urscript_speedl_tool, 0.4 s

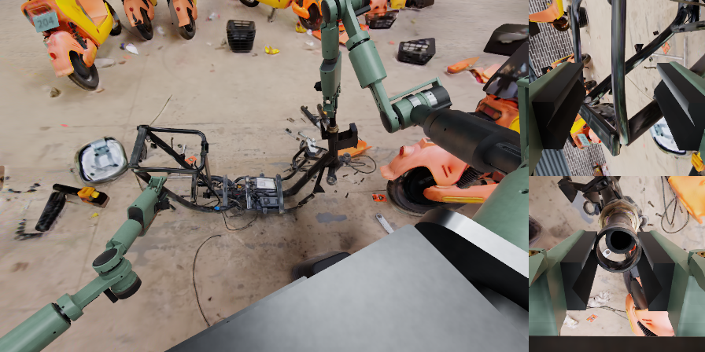R 237 524 752, 24 96 14, 40 -23 88, 25. L -342 663 516, 0 40 92, -15 91 -39, 45. Base. Head -27 50. Camera 1164, 0 76 65, 100 0 0

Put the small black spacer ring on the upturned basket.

speedl(in_tool([-0.055, -0.083, -0.079, -0.03, 0.01, 0.00]), a=5) # right
rq_move(187) # right
speedl(in_tool([0.000, 0.000, 0.000, 0.00, 0.00, 0.00]), a=5) # left
rq_move(105) # left
set_base([0.000, 0.000, 0.000])
set_head([0.00, 0.00])
